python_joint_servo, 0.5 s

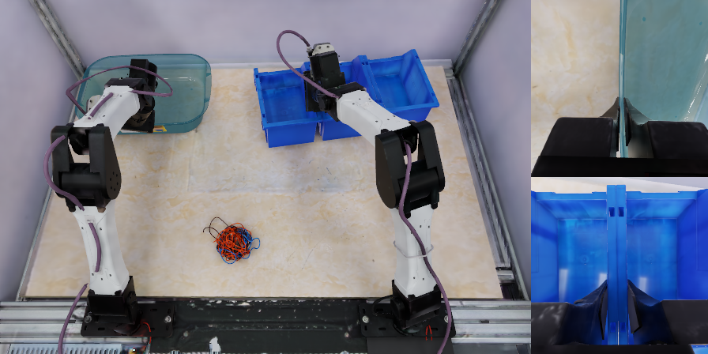R joints 20 124 97 -14 9 7, 548 -134 93, 74 10 -67, 14 -99 0, 26. L joints -2 125 100 -48 -29 -93, 492 336 57, 27 48 -84, 95 0 31, 5. Camera -163 -28 950, 49 3 -87, 0 -100 -3
right.servo_j([0.342, 2.165, 1.698, -0.253, 0.159, 0.126])
right.gripper.move(0.026)
left.servo_j([-0.039, 2.181, 1.738, -0.834, -0.514, -1.627])
left.gripper.move(0.005)

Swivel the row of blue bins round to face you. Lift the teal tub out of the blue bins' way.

right.servo_j([0.288, 1.886, 1.308, -0.217, -0.107, -0.134])
right.gripper.move(0.000)
left.gripper.move(0.000)
